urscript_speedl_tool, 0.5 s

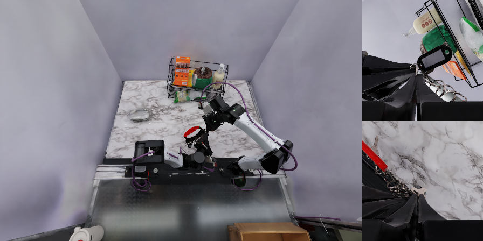R 162 758 369, -42 89 20, 70 17 69, 3. L 155 781 335, 59 10 80, -49 83 26, 1. Camera 956, 1 87 49, 100 -1 0

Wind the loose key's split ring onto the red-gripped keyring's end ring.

speedl(in_tool([-0.003, 0.002, 0.000, -0.01, -0.01, 0.00]), a=5) # right
rq_move(255) # right
speedl(in_tool([0.002, -0.002, 0.000, 0.00, 0.00, 0.00]), a=5) # left
rq_move(255) # left
